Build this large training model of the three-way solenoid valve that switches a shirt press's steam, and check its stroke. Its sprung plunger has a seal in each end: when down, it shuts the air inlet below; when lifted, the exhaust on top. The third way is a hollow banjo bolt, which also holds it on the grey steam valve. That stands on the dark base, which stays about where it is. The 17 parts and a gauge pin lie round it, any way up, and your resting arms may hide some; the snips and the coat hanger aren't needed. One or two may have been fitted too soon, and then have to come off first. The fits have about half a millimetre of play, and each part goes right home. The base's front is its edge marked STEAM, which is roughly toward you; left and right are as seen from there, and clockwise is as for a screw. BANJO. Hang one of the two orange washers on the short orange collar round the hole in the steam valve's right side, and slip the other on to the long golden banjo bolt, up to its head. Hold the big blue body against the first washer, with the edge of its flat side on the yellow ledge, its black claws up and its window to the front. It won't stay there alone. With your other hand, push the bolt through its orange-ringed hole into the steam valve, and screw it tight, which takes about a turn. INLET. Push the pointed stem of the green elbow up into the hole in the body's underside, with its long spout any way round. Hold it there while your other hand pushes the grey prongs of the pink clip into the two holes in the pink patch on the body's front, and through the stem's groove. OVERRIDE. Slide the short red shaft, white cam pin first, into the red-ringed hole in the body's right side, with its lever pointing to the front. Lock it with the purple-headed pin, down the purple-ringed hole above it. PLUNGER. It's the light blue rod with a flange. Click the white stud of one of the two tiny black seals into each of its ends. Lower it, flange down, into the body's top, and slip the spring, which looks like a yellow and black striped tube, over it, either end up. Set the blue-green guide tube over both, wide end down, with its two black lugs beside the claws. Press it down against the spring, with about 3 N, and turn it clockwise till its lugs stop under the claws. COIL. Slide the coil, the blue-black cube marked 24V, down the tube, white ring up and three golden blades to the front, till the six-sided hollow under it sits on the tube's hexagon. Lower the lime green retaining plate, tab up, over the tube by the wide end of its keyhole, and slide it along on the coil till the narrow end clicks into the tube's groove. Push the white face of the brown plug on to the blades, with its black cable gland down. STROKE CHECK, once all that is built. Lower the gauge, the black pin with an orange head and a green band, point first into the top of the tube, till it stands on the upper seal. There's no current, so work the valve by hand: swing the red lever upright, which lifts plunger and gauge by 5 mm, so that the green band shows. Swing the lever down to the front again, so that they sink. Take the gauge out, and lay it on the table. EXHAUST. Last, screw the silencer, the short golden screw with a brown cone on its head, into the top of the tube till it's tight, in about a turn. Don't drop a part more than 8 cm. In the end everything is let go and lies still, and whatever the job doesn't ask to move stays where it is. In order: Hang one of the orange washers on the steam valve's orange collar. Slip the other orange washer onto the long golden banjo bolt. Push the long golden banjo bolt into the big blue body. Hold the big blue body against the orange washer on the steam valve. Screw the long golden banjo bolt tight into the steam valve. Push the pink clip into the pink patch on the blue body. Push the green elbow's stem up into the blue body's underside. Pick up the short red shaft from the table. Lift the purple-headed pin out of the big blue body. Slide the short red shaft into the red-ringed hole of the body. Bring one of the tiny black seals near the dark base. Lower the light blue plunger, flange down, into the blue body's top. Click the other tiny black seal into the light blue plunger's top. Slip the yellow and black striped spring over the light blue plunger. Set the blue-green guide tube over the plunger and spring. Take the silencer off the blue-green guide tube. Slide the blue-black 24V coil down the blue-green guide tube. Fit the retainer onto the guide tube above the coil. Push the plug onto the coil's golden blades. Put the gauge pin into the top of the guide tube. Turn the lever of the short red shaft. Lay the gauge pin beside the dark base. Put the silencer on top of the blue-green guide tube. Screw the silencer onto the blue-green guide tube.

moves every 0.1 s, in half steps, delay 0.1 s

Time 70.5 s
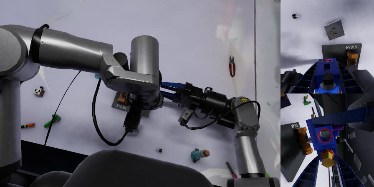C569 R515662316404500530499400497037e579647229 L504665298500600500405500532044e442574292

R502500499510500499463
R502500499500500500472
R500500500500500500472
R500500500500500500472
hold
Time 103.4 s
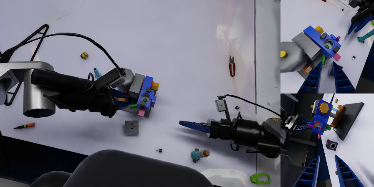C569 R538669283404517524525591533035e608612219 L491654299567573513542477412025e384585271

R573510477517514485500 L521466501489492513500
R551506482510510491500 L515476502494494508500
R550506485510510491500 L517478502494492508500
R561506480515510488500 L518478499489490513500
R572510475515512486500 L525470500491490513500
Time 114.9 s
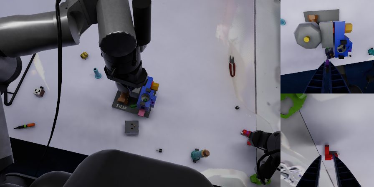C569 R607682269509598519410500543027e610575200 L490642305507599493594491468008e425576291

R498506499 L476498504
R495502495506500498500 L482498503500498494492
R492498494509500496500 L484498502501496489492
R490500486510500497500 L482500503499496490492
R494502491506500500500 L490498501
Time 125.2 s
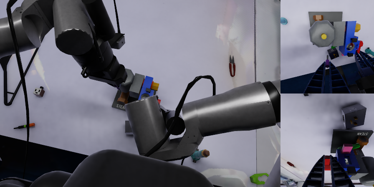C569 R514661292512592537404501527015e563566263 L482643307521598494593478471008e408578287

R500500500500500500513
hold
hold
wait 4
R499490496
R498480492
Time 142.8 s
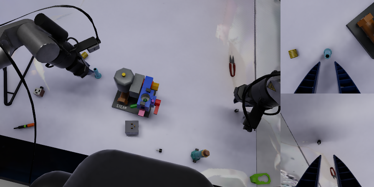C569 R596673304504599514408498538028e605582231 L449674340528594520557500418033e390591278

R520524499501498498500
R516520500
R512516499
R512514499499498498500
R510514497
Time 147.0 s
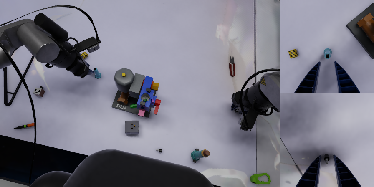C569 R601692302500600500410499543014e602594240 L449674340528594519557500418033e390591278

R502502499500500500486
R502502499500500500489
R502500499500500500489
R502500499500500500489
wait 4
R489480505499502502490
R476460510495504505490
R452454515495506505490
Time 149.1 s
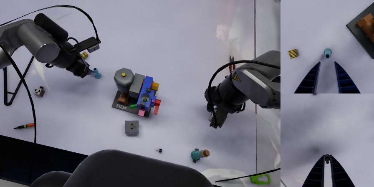C569 R566679298492600495414496551012e598587245 L449674340528594519557500418033e390591278

R432496478
R432504478501494498490
R432510476503492495490e481490522
R433512474503492497490e479492522
R463506487503494497490
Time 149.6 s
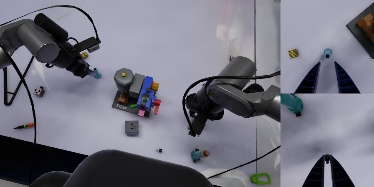C569 R549680292494600496413497548012e595587248 L449674340528594519557500418033e390591278

R478518493503494495490
R482530494505496495490
R479532489505494495490
R483526490503494495490
R483520492
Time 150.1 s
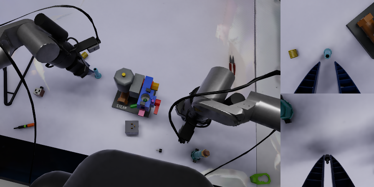C569 R545687290499600499411499545012e592588251 L449674340528594519557500418033e390591278

R488516495501498498490
R491512496
R491512498
R496512501
R498512501
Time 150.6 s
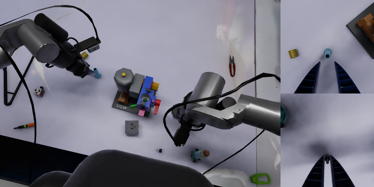C569 R544690289500600500410500544012e591590253 L449674340528594519557500418033e390591278

R498510501
R498508501
R499504502
hold
hold
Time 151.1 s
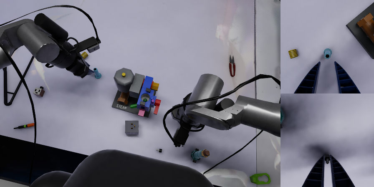C569 R544692289500600500410500544012e590591253 L449674340528594519557500418033e391592278

hold
R499500502502498499518 L507518504
R499500502502498499518 L513536509500496500500
R498500501500500500513 L512542507
L510540506
R500488500 L508538506
R500476500 L508538506
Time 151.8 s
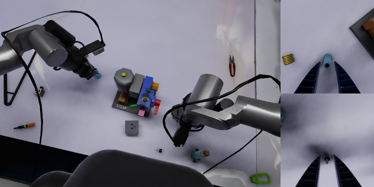C569 R543692289500600500410500544028e591590253 L453684342528594520559500419033e393595281

R503450503502504499500 L505524505
R507432502500508500500 L502512501
R523430502501516502500 L499504502500498500466
R539436500501524502500 L498502501500498500466
R545442497499526502500 L498502501500500500481
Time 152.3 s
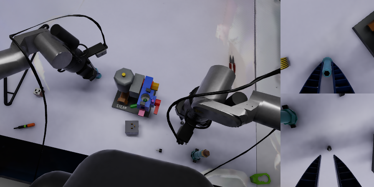C569 R548678288499600498416500554028e594584248 L454687343528594520559500420018e395598282

R550452495499524504500 L498502501500500500483
R561460494501524502500 L498502501500500500483
R566462493499524502500 L499502498500500500483
R540474496501514502500
R545480497502514501500
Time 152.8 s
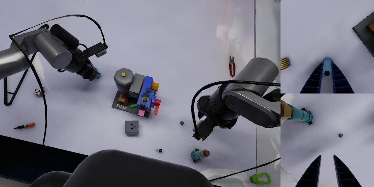C569 R561668286496600497428499570028e601578237 L454687343528594520559500420018e395598282

R557478489501518502500
R571474488499524504500
R547482492499516502500
R549486491501514502500 L499482498
R558482485501518504500 L499462498
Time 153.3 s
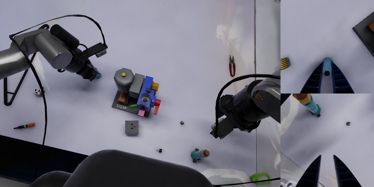C569 R573664283492600497438497579028e605576227 L453687342527594519559499419018e395597282

R572480483501524504500 L505446503502502499490
R546486488501514502500 L505462505
R534490489501510502500 L509454502501504498490
R530490488501510504500 L510434497499506498490
R536488487501514502500 L515418500502506499490
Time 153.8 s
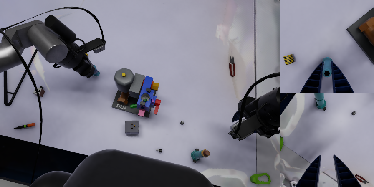C569 R585661279489599499450495586028e608574219 L454674342528594518557499418018e393593281

R523492492501510502500 L511446501e497492497
R522492490501508502500 L517450495501504498490e497496497
R528490489501510502500 L522442488499506498490
R536490487501512504500 L529426490501506498490
R524494490499508502500 L519448495
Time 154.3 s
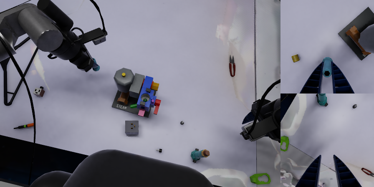C569 R592658277486599500458494590028e609573213 L458660340529594517554499416018e394589281

R516494490498508501500 L524454490502504499490
R508492492501506502500 L532448481500506500490
R510492491501506502500 L546436480501508498490
R507494494 L532458488
R508494492501504502500 L535464485501506498490
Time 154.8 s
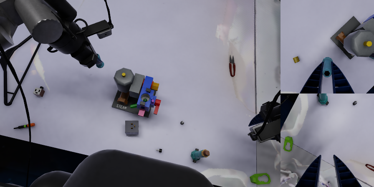C569 R594657275485599500462494593028e609573210 L465648336530594516551499414018e396585282

R510492491501506502500 L545460474
R512492491501506502500 L556450469501508498490
R507494494 L538466480502506499490e517500510
R508494492501504502500 L540474479502504499490e520504513
R508492490501506502500 L552476470499506498490
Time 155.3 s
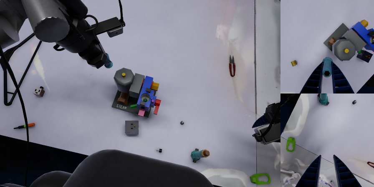C569 R596656273483599501466493594028e609572208 L475641330531594515548498412018e400583284

R512492491501508502500 L561470465501508498490
R507494494 L542478479
R508494492500504500500 L541484477502506499490
R508494490501504502500 L553486467500506500490
R510492489501506502500 L565486462500508500490
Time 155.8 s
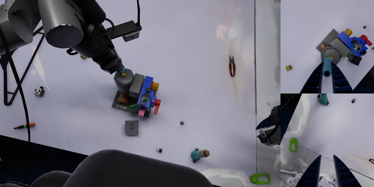C569 R598654271482598502471492595028e609572205 L488636322532594513544497410018e407582287

R509494494 L541490477
R503496497 L541496475
L553500467502504501490
L564500460502508499490e550510518
L541498477e532510512
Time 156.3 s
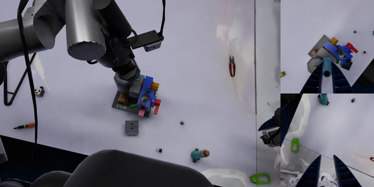C569 R598654270482598503472492596028e609572204 L501636314532594513541498409018e417581291

L541504475500504500490
L554508469500504500490
L562512461500506500490
L540506477
L540512477502504499490
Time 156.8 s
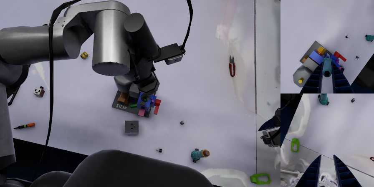C569 R598653270482598503472492596028e609572204 L513638307533594511538497408018e427583294

L551520472502504499490
L558526462500506500490
L538514478
L536518480502504499490e536520503
L545528476e546526502
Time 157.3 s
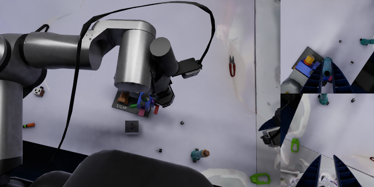C569 R598653270482598503472492596028e609572204 L524644301533594512536499407018e437585294

L552538464500504500490
L534524479
L530530482501504502490
L539542482
L542552472500504500490
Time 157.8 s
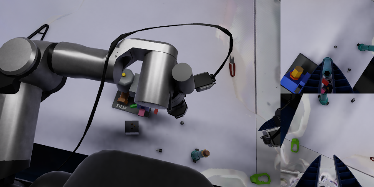C569 R598653270482598503472492596029e609572204 L534653294533594511534499406018e447591294

L525534483
L519538487
L526552487500502500490
L524562481
L516542490501502502490
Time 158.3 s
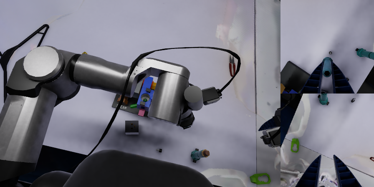C569 R598653270482598503472492596029e609572204 L541666290533594510532499405018e454597293

L509536494
L508534498
L503534497500502500490
L504526499e503526497
L504522499e503522497
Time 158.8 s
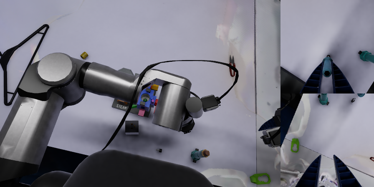C569 R598653270482598503472492596029e609572204 L543674289533594510530500405018e456602292

L503516497
L502512499
L502512499
L504512499
L504512499
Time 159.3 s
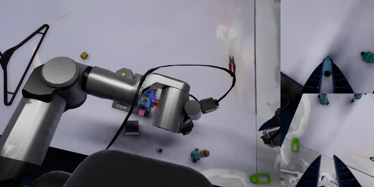C569 R598653270482598503472492596029e609572204 L543678289533594510530500405018e457605292

L502512499
L502506499
hold
hold
hold
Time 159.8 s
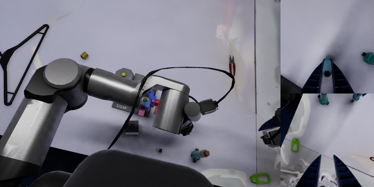C569 R598653270482598503472492596029e609572204 L543680289533594510530500405018e457606292

L502502501
L503508503502500501490
L501508504
L500506500
L501504502
L500506500
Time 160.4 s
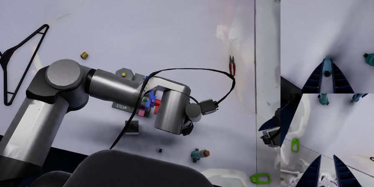C569 R598653270482598503472492596029e609572204 L544681289532594511530501405018e458607291

L500506500
L500508500
L500508500
L500506500
L500506500
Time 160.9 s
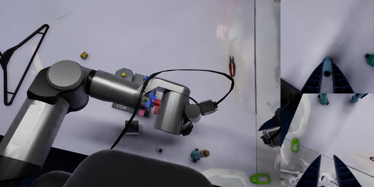C569 R598653270482598503472492596029e609572204 L544683289532594511530501405018e458607291

L500506500
L498508501
L498510501
L498510501
L498508501
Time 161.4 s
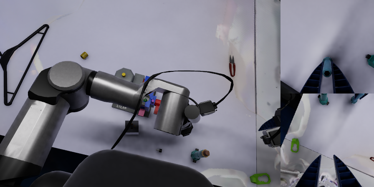C569 R598653270482598503472492596029e609572204 L544684289533594511530501405018e458608291

L500506500
L498506501
L500500500
hold
hold
hold
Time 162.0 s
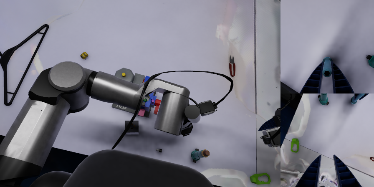C569 R598653270482598503472492596029e609572204 L544684289533594511531501405018e458607291

hold
L497472505502498499490
L494446510504496499490
L490414523508492500490
L479402532511488501490
L474396534512488499490
L466400529510488499490
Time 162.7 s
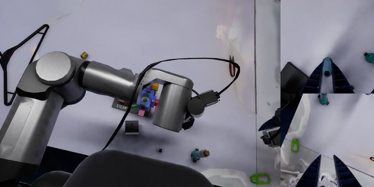C569 R598653270482598503472492596029e609572204 L539665295530593520539507408018e454597293

L457404526508490500490
L450406523508490500490
L437414521506490498490e446466506
L430420516503494497490e435472505
L431446512498496499490
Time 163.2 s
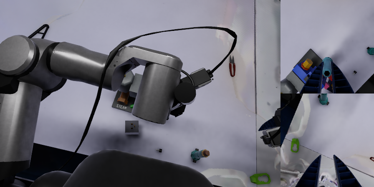C569 R598653270482598503472492596029e609572204 L524643300528592527547511412018e443586294

L437464510496500499490
L444476508
L462484506498500499490
L472502503493502498490
L474514503491504498490
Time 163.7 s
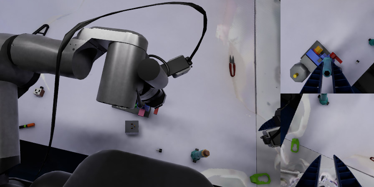C569 R598653270482598503472492596029e609572204 L512638302529593523546507412018e430584294

L476518504493504498490
L482514503496504499490
L484510502496502499490
L488508501
L490506501496502499490
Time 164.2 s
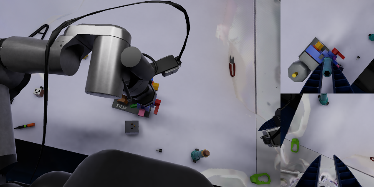C569 R598653270482598503472492596029e609572204 L508641303531593518545503411018e423587294

L490506501
L490506503498502499490
L490506501
L494504500498502501490
L498500501
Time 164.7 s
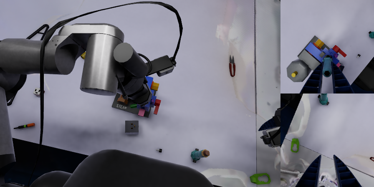C569 R598653270482598503472492596029e609572204 L506643303531594516543501410018e421589293

hold
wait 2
L499504498
L500508500
L500512500
L499510498
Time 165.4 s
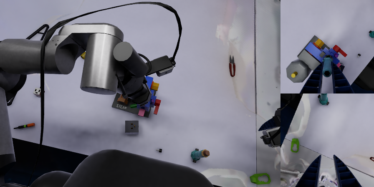C569 R598653270482598503472492596029e609572204 L505644304531594515543500410018e420589293

L499510498
L501512498
L501514498
L499510498
L499510498
